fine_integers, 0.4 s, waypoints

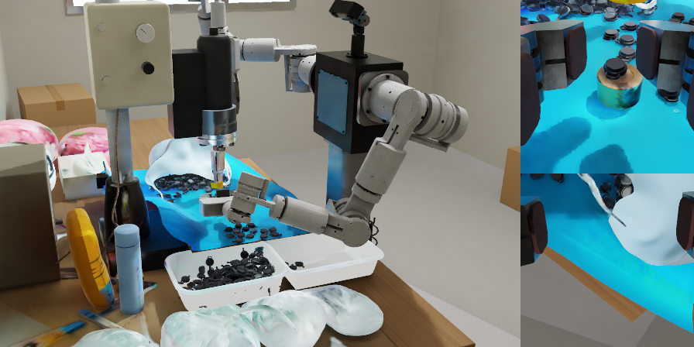R 341 -423 291, 1 3 -100, 67 -74 -1, 101. L 459 -88 79, -12 -96 -26, -99 13 -3, 48. Camera 945 1676 831, -32 -88 -34, -94 34 0
34075,-42260,29111,-29136,-11154,-261,10100,45945,-8795,7930,12748,-14952,10158,4764

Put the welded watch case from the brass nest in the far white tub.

34088,-42236,29112,-29126,-11168,-268,10100,45490,-11168,5806,12601,-14762,10250,4706
